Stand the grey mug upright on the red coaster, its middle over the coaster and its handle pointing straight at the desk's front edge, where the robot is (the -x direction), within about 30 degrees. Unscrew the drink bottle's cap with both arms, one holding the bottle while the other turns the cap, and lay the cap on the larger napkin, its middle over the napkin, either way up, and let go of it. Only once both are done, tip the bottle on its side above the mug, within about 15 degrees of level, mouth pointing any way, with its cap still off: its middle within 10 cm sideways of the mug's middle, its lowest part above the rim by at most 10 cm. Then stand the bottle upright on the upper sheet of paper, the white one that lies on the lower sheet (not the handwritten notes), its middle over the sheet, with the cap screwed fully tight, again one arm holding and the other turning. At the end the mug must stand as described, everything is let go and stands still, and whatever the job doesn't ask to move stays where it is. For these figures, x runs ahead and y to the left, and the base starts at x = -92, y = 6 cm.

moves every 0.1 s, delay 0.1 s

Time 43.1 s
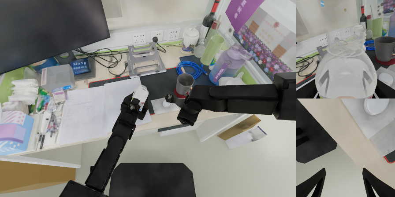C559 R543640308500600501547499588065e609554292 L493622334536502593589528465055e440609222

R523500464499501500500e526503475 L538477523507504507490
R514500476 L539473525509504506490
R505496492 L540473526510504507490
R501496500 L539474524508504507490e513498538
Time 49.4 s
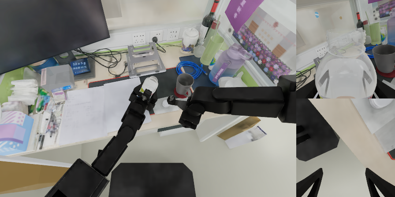C559 R541639310500600499544501590075e607553294 L499617337538498593590526464055e435608232

R475498533 L472514474494497489490
R475497533500499500500 L471515474494496489490
R476497533 L473517474493496489490
R475498535501499500500 L482523480494497492490
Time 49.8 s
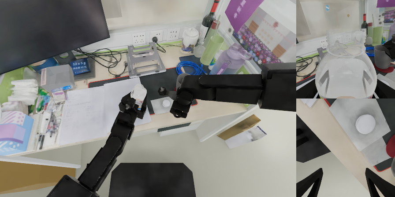C559 R532638322500600499541501591075e598553300 L489621329534498594594508466055e431607223

R475500534500498500500 L489527488496498494490
R476501533e469504513 L493531492495498495490
R481514526e472511507 L495534493494498498490
R487527518501501500500 L499526494496499499490
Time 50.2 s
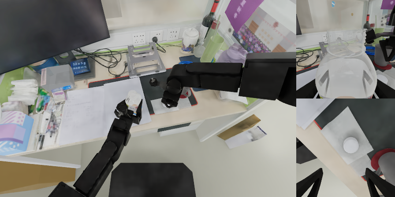C559 R524638334500600501538500592075e588553305 L485627327532497595595502468055e430607220

R494528507 L501519495497499499490
R497527498 L501513495497499499490
R497525496 L502509496497499498490
R497524495 L502507496497499498490
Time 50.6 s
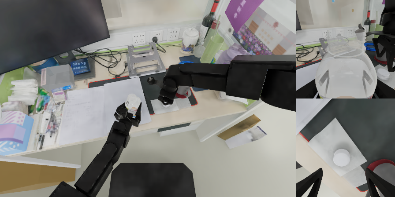C559 R524646338500600502539499592075e582556306 L485630327533499595595502468055e430607219

R496521494 L502507496498499498490
R496517494 L502506496
R496513495 L502507496497499499490
R495512494 L503505497
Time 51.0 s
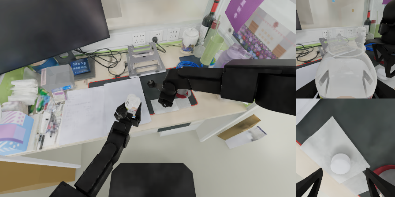C559 R524651338500600501540499592075e580559305 L484631327532500595595502468055e430607219

R495513494 L504502497
R495514493 L504502497
R496514493 L503502497
R495512494 L501502498
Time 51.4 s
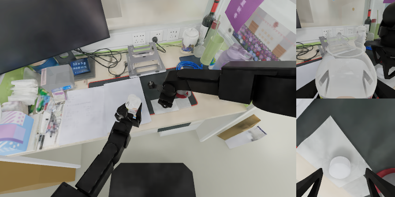C559 R524654338500600501540499592075e579560305 L485631326532500595595501468055e430607219

R495509494 L500502499
R495507494 L501502499
R495506494
R495506494
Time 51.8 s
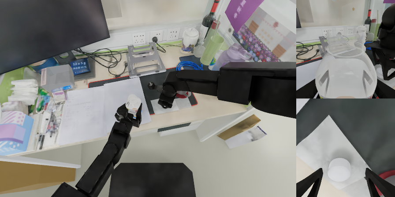C559 R524654338500600501540499592075e578560305 L485631326532500595595500468055e431607219

R495506494
R494506493
R495505494
R498503497
hold
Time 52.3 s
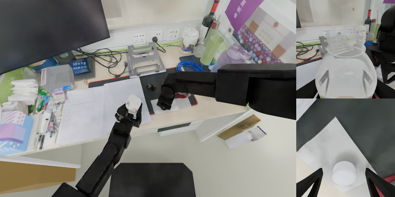C559 R522656336500600500539500592075e577561305 L485631326532500595595500468055e431607219

hold
hold
hold
R499500500500500500460
R500500500500500500460
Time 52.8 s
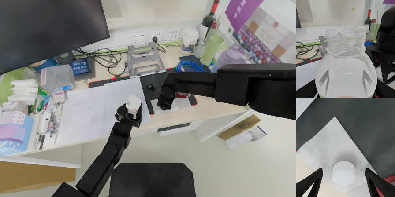C559 R523656336501600500539500592062e577561305 L485631326532500595595500468055e431607219

R499500500500500500460
R499500500500500500460
R500500500500500500462
R500500500500500500462
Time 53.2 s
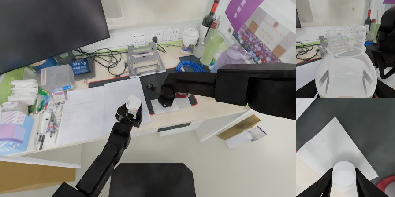C559 R523656336501600500539500592038e577561305 L485631326532500595595500468055e431607219

R500500500500500500462
R499487504
R497475508
R494454506500493502490
R493436506501485503490
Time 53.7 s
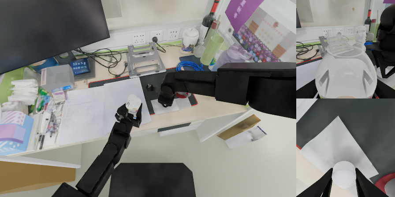C559 R522651336503600498535501594038e578557306 L485631326532500595595500468055e431607219

R493431504502482503490
R489436499502481503490e517469506
R482443491500480503490e510473506
R480445491500480504490
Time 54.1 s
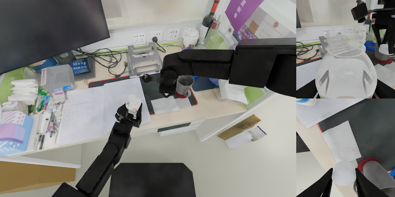C559 R519630336503600499513501599038e583546310 L485631326532500595595500468055e431607219

R482446493501480503490
R482447494502480502490
R476456490501479502490
R468462487501479502490e478465512
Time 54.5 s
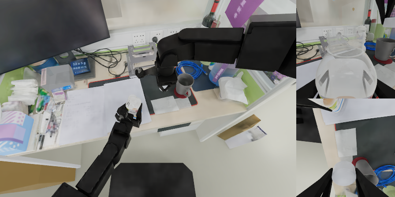C559 R514610333502600499482502598038e580534313 L485631326532500595595500468055e431607219

R462471484501480502490e469468512
R466477485502479500490
R476487487500486501490
R475494487499488500490
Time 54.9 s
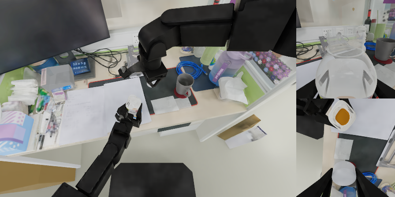C559 R500601328500600500458500591038e570525317 L485631326532500595595500468055e431607219

R472495487500486500490e469488504
R470495489500488500490e467487504
R475497494502489499490
R481503498501491500490
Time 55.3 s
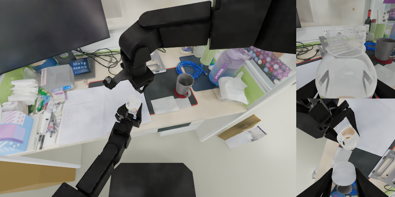C559 R489600323500600499442501581038e559524318 L485631326532500595595500468055e431607219

R483507497500492500490
R486505497500495500490
R494509497
R500511500
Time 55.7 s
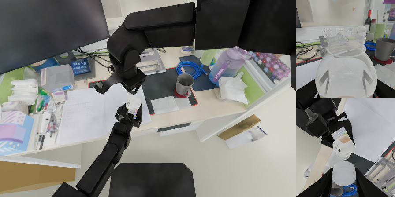C559 R484602322500600500435500576038e553524318 L485631326532500595595500468055e431607219

R502512500
R501510500
R500508499
R500508499
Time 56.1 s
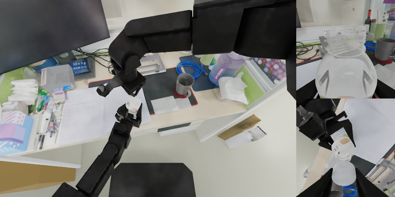C559 R484606322500600500436500576038e552527318 L485631326532500595595500468055e431607219

R499508499
R500507499
R500503499e502508499
Re502506499
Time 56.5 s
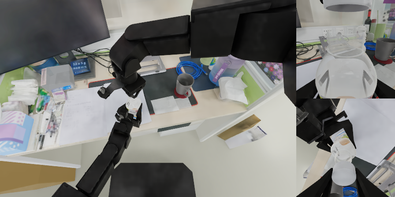C559 R484609322502600500435501576038e552529318 L485631326532500595595500468055e431607219

hold
R498498502
R498497503
R499498502
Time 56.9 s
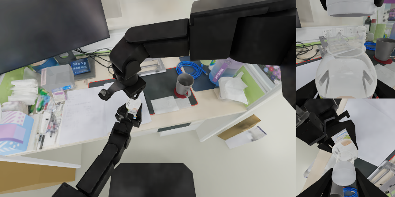C559 R484609321501600500435501576038e552530317 L485631326532500595595500468055e431607219

R500498501
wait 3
R499501498
R498502495
R499504495
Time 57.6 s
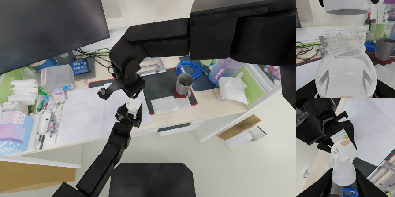C559 R484609322501600500436500577038e552530317 L485631326532500595595500468055e431607219

R500507495
R500509495
R500508495
R500508496
